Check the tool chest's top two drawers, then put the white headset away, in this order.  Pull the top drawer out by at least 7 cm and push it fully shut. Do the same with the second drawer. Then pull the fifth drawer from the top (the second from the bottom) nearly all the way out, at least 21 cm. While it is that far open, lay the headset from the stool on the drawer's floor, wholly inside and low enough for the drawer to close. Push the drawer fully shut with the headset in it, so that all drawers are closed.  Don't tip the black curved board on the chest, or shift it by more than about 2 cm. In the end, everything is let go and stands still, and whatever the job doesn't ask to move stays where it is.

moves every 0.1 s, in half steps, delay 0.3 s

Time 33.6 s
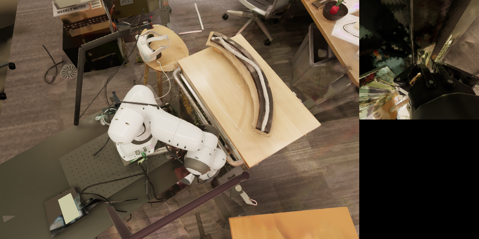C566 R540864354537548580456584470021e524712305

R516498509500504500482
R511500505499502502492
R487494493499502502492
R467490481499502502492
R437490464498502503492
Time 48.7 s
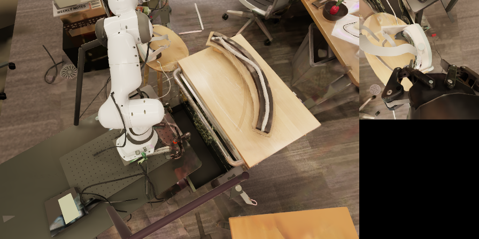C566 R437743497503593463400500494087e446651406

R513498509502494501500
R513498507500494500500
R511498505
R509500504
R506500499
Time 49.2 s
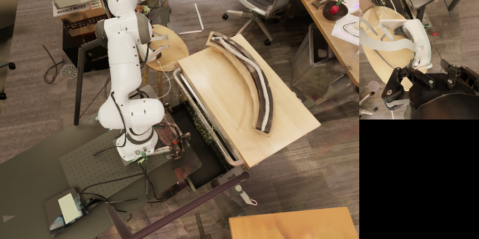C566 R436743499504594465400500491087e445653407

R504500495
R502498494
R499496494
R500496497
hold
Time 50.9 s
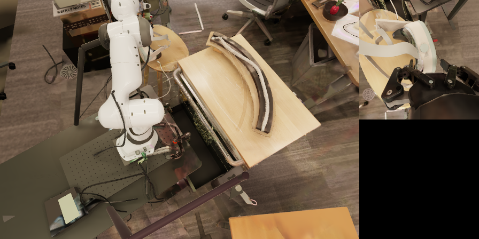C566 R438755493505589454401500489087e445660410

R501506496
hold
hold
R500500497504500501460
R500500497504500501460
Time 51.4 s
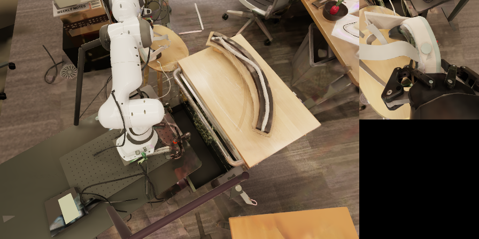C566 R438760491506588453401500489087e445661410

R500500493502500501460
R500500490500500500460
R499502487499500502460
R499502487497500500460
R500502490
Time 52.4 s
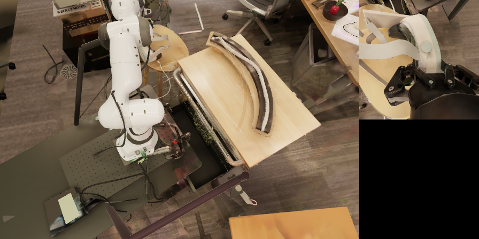C566 R438761491505589455401500489073e445658409

R500474500
R500448500
R525420479491510499490
R554396460484520498490
R588378433476534500490
R610372412470546501490
R618374395467554501490
R615378386467558501490
R608384381469558502490
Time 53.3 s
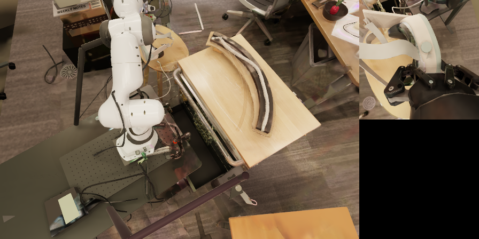C566 R448747483501584445400500498073e451653407

R601388378470556501490
R594396370473554500490
R590402365475550497490
R576422350475546494490
R564438336474542491490
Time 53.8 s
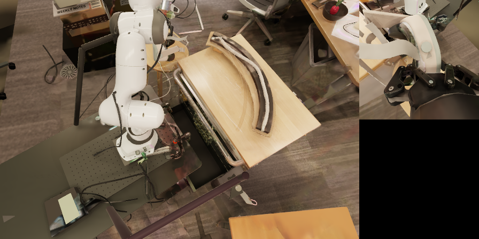C566 R471731465482573434404501527073e462642401

R544460322475536487490
R532474313476530482490
R522486319480524480490
R517496330484520478490
R512498353489518477490
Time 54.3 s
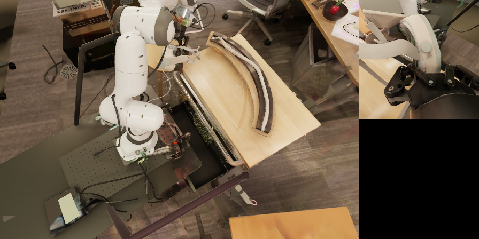C566 R488721437467562428413510548073e469629388

R511498375492516480490
R509496405496514482490
R510492428499512484490
R509490460502508487490
R509488484503506490490
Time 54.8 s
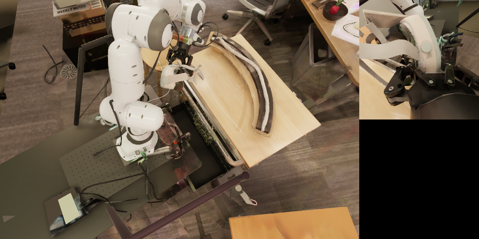C566 R492723407466555424419523553073e468618375

R509486501503506490490
R510486510503506490490
R512486514503506490490
R512486514503506492490
R512486514502504494490
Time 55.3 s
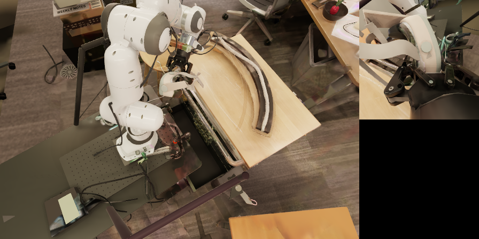C566 R491724398466555424420526555073e467614368

R509488511
R507492510
R504496508
R501498506
hold
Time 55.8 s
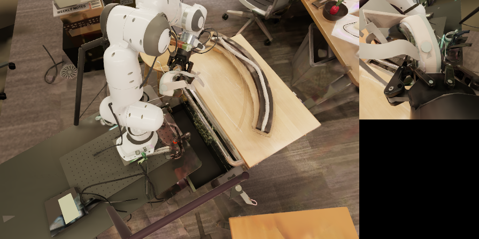C566 R493722400466558426423528557073e467613367

hold
hold
hold
hold
hold
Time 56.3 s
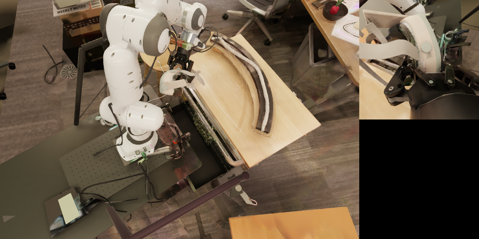C566 R493722400467559426423528557073e467613367

hold
hold
hold
hold
hold
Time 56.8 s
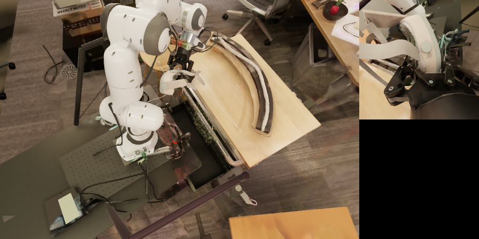C566 R493722400466557425423529557073e467614368

R507506463498504496490
R513514428496506492490
R522528370491510486490
R524538327490514480490
R524550300492518477490
R517556288495518476490
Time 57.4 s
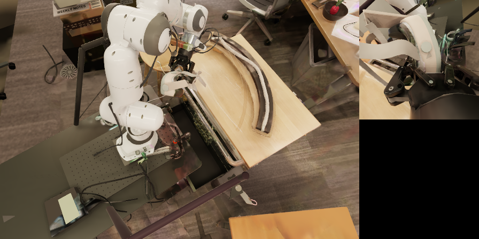C566 R495722396467555424424532556073e467613367

R514562290499518474490
R512568296499516474490
R513576302500516473490
R513582307502514474490
R514586313503514472490
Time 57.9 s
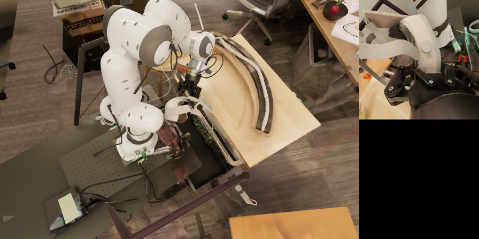C566 R504731362466550420434548558073e470610357

R515588316503512472490
R514590320503512472490
R515590323502512474490
R515592323502512474490
R516592321500512473490
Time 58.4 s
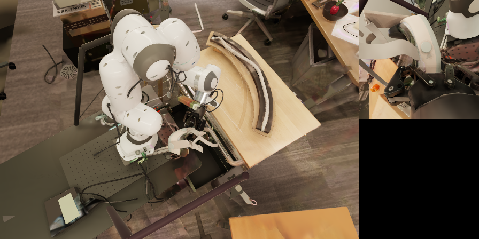C566 R511744325468551420449562560073e474609348

R516590321499512474490
R514588320499512474490
R512590319497510473490
R517594320497508473490
R512608323498508476490
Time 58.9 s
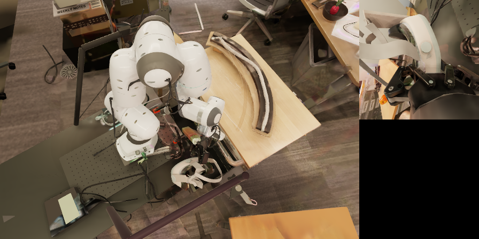C566 R518757290472555421466571562073e486613346

R505622329499508477490
R498642336502510480490
R493656339504510481490
R485676356506514482490
R482692371507514483490
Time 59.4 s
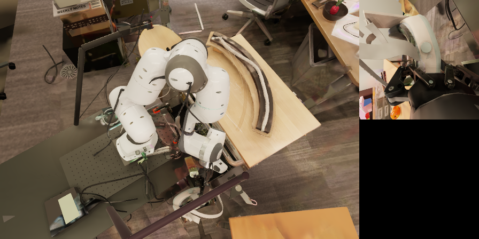C566 R522770256477558422484577561073e508630347

R471716403510516483490
R464734430513518482490
R455744453514522481490e530720403
R449746465515524479490
R444744472518526476490
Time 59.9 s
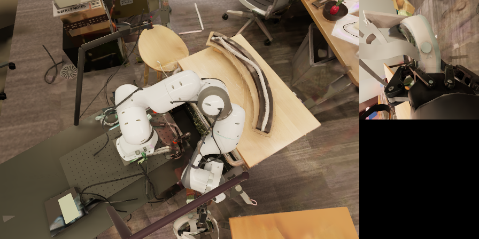C566 R523799228479559423502580561073e530669336

R442740475519530474490
R439736478522536469490e443640343
R438736483523544465490e420626324
R444702489525550466490
R455668494525556466490
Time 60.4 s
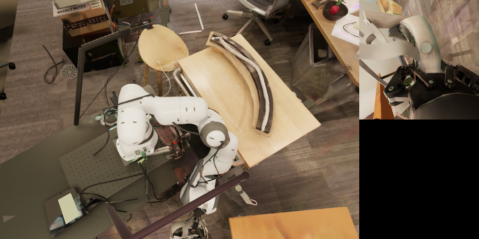C566 R519835220478564426519577561073e531699321

R466618505524552473490
R479584515522546479490
R488554523521536485490
R493538530520530490490e454488427
R492524531516520495490e469486448
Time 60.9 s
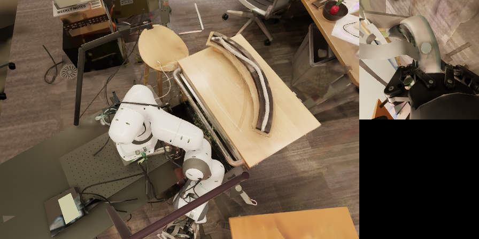C566 R512866216472574439550565557073e519715296

R489516532515512496490
R490506527514506498490
R490502527513504499490
R491502530513504499490
R488502531513504499490
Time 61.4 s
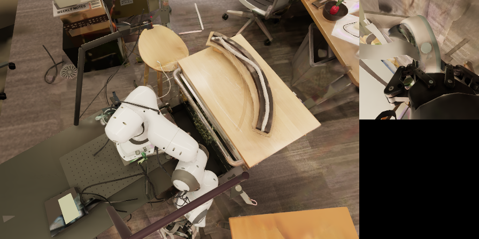C566 R512871216469578446561560552073e512716287

R486502527512504501490
R486498519509502501490
R491496513
R494494508
R499496504
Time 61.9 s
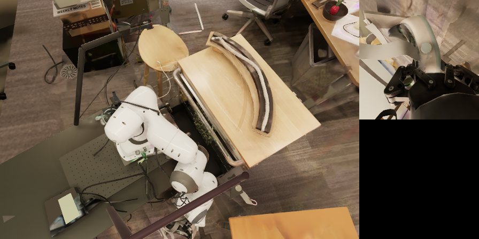C566 R512872218468580450562558553073e511715285

R502498504
hold
hold
hold
hold
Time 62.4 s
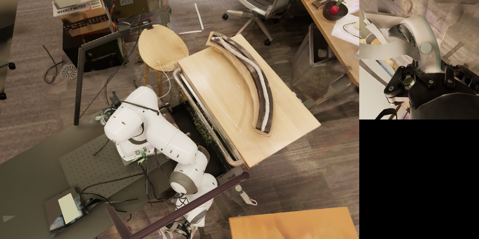C566 R511871219467581451562557554073e511714284

hold
hold
hold
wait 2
R498502496
R498502496
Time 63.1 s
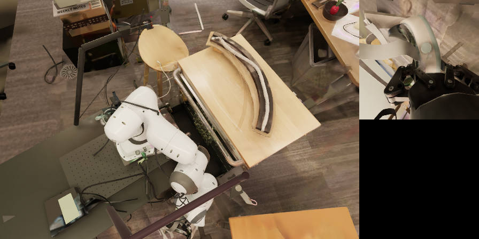C566 R511871220468581452562557554073e511714285

R497502498
R500506510504512498490
R503510520508524499490
R510516547518542498490
R515518568527554500490
R519516593536558504490
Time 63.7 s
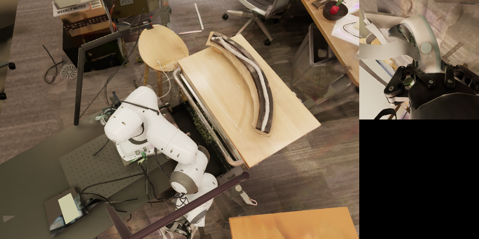C566 R511871220467581452563557553073e511713284

R520512606543560506490
R510504616546558511490
R503500623549556514490
R488482615553552516490
R480470606554550517490
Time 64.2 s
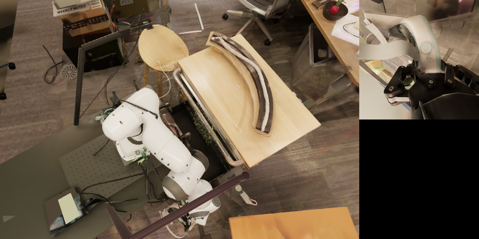C566 R513876235455586477576551540073e506713278

R470452582552546518490e460490463
R465438566549542518490e461486465
R464418550549538518490
R467398545550534519490
R470380548552532520490
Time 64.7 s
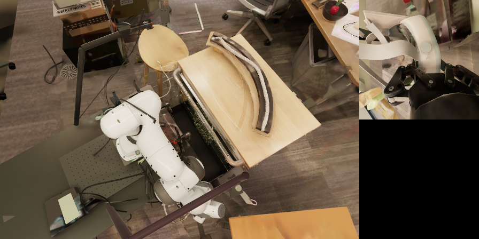C566 R508873255444581515581550531073e499712272

R473368552554528521490
R477370572555520520490e491456479
R482374593558514519490e503464490
R497386621557508517490
R506392638555502515490
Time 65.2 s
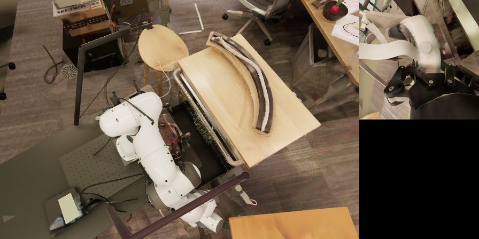C566 R498857264437562547577555531073e495708268

R528398646555498510490
R544396648553496506490
R574406633547498497490e542470523
R598414618540502489490e546468526
R619426598532506483490
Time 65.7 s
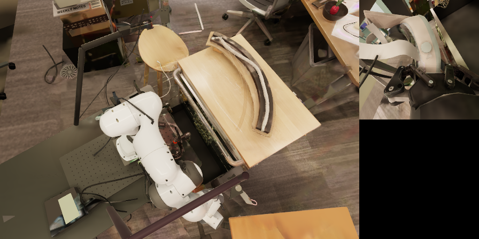C566 R497843287432540561572551547073e498706269

R633434589525512479490
R647450584520520472490
R661464582516530467490e519476511
R656486571510538465490e511480505
R643500554506542465490
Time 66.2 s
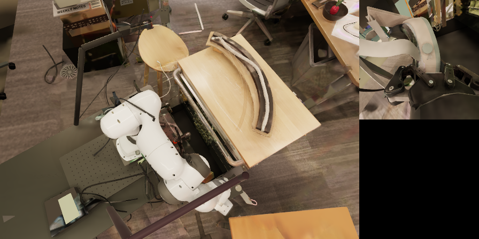C566 R514835304434535566575539554072e505704274

R615524536497542466490
R591540524491544469490
R559560521484542471490e486490485
R537574524480540473490e489496487
R524582525476536475490
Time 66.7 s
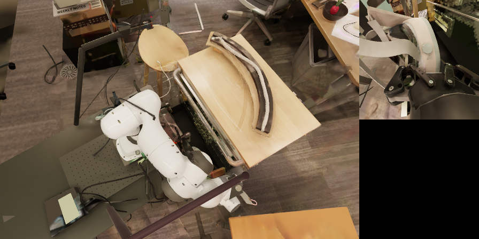C566 R537842314457550575590524536072e507703276

R516584526472534477490
R522576541476536482490
R527568554481542486490e494534508
R532556555485544487490
R540548551485546487490
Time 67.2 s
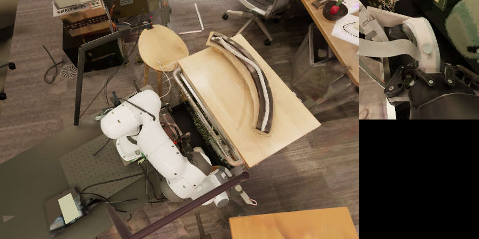C566 R540859317479568570598515515072e506705275

R547530531486540485490
R554516514487538481490
R554512494487534481490
R552512486487532481490e466530483
R545512483490528483490e471528486
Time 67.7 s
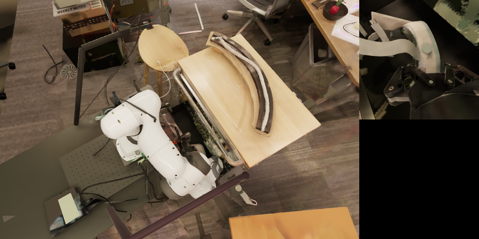C566 R540871325498579561599510491072e505711277

R541510480491526486490
R540510479493520490490
R537510480494516491490
R537508480497514490490
R535508479499514492490
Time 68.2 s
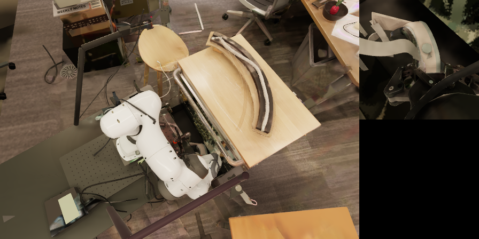C566 R543871326508583556598503480072e503712276

R535508479499514492490
R535508479499514492490
R534508480497512493490
R532508483499510494490
R524508490501508496490
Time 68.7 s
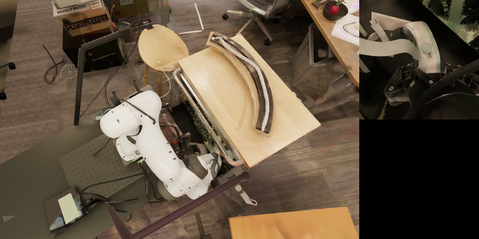C566 R543871326510583555598502479072e503713275

R515508496
R508506499
R507506500
R504506501
R504506501
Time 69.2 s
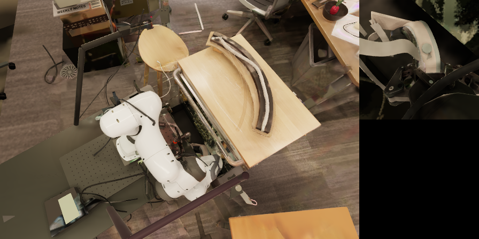C566 R546872323515583554597500474072e501714274

R504506501
R504506501500500500515
R504506501500500500515
R504506501500500500515
R505504504500500500510
R500498510
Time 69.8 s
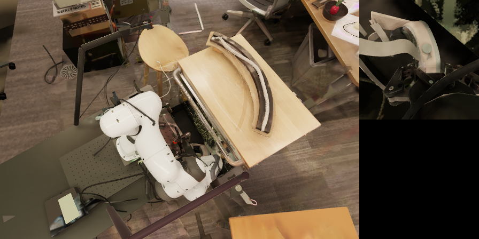C566 R547872323515583554597499474075e501714274

R497496510
R497494508
R495494504
R495494504
R495494504
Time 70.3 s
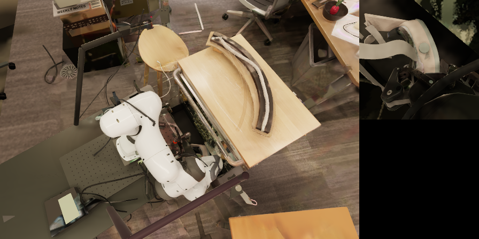C566 R548873323516583553596499473087e500716275

R495494504
R495488504507494500500
R493482503514492498500
R495468504527488497500
R493456500535484496500
R487442488542482496500
R476430478544482497500
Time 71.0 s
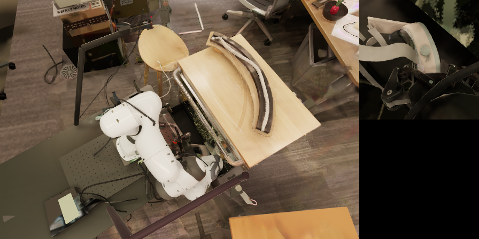C566 R548872325515581556597499475087e501715275

R453420459547486500500e473456463
R433412442550488502500e467458461
R413414422550494506500
R404418408550502509500
R396428398545508510460
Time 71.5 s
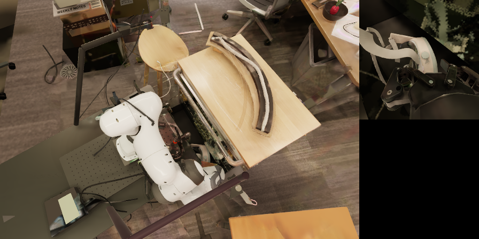C566 R545862325510564576599503485087e497710270

R391440394541514512460e435502463
R390450393532516513460e438502470
R393458393525516513460
R398474392515516516460
R399486390508518516460
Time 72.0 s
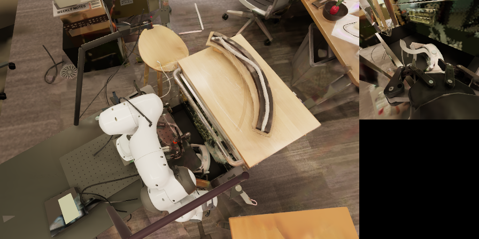C566 R528848308509541591598513484069e488706263

R412522410500520520460
R424552431494522523465
R448572463494522523475
R466590485492520521485
R490584503493516520495e502560521
